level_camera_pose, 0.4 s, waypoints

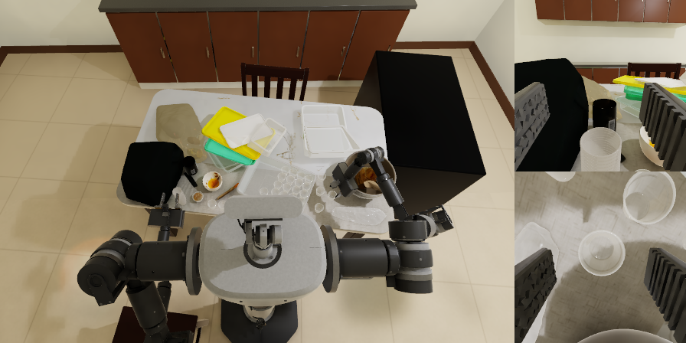R 387 1308 626, -20 98 -6, -29 0 96, 56. L -391 1199 546, 5 -12 99, 100 0 -5, 56. Camera 1399, 0 87 49, 100 0 0
R597827407480598494471500596056 L402800386505488599600500495056

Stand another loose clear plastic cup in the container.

R597839407480598493471501596056
